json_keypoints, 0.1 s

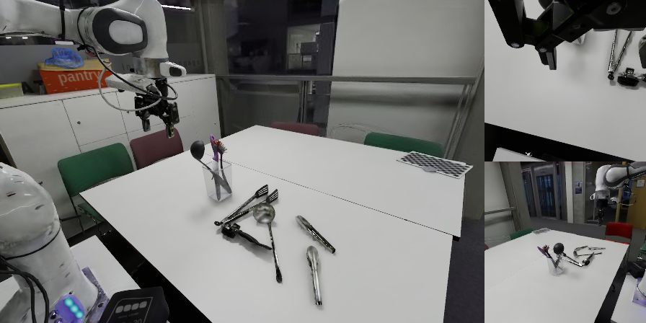R 354 3 426, -5 11 -99, 26 -96 -12, 87. Camera 28 -649 635, 66 63 -42, 67 -74 -6
{"arm": {"points": [360.3, -9.6, 545.3, 340.6, 55.0, 432.5, 368.3, -48.1, 419.8]}}

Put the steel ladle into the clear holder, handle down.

{"arm": {"points": [399.9, -38.1, 534.7, 378.0, 21.8, 419.7, 412.6, -79.6, 410.5]}}
